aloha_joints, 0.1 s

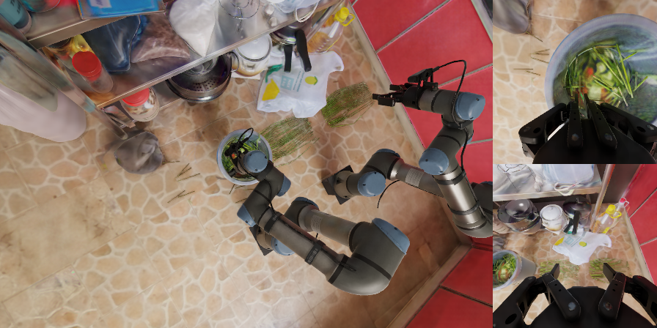R joints -73 -53 -111 -76 81 15, 374 -316 582, 51 0 -86, -2 -100 -1, 88. L joints -67 -78 -133 -58 90 13, 373 260 264, 0 0 -100, 15 -99 0, 14. Camera 415 509 1404, -4 -25 -97, -47 -85 24
[-1.178, -1.364, -2.321, -1.020, 1.571, 0.230, 0.16, -1.265, -0.927, -1.945, -1.322, 1.419, 0.270, 1.00]

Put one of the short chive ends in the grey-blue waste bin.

[-1.174, -1.361, -2.303, -1.040, 1.571, 0.233, 0.21, -1.265, -0.927, -1.945, -1.322, 1.419, 0.270, 1.00]
